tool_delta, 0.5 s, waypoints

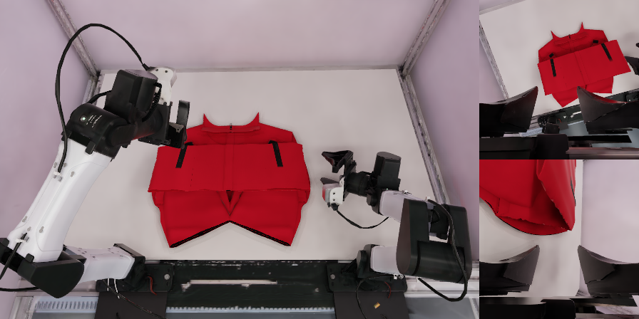R 224 874 460, -82 34 47, -5 -85 52, 79. L -187 639 440, 18 73 66, 96 1 -27, 81. Camera 954, -2 87 49, 100 3 0

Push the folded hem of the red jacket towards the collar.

R510514497495505496501 L500500500500500500501
